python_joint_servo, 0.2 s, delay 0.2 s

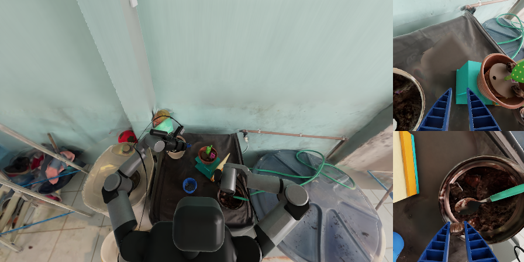R joints -102 -78 75 -130 -97 85 28, 314 -189 111, 18 -9 -98, -65 -76 -5, 20. L joints -87 56 -51 -74 102 59 85, 567 37 224, 41 -65 -64, -60 -72 35, 21. Camera -51 -15 1063, 67 0 -75, 2 -100 1
right.servo_j([-1.775, -1.368, 1.305, -2.271, -1.700, 1.486, 0.489])
right.gripper.move(0.020)
left.servo_j([-1.516, 0.972, -0.889, -1.289, 1.785, 1.037, 1.479])
left.gripper.move(0.021)

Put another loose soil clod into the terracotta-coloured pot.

right.servo_j([-1.947, -1.221, 1.209, -2.229, -1.728, 1.540, 0.590])
right.gripper.move(0.014)
left.gripper.move(0.022)
